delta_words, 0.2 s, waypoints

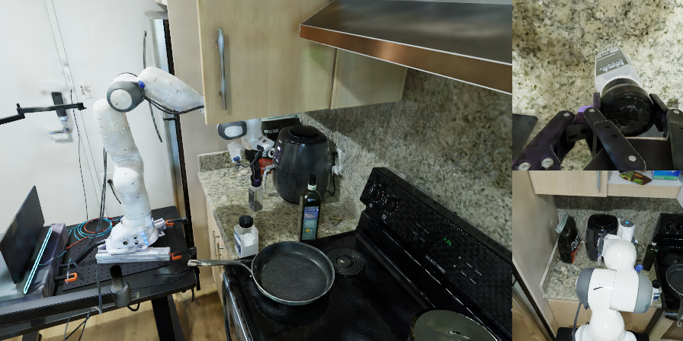R 0 729 1263, 7 100 3, -20 -2 98, 53. Camera 920, 0 47 88, 100 0 0

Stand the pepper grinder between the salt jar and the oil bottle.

R right 25 down 3 near 46 tipnear 1 cw 4 tipright 1 close 40
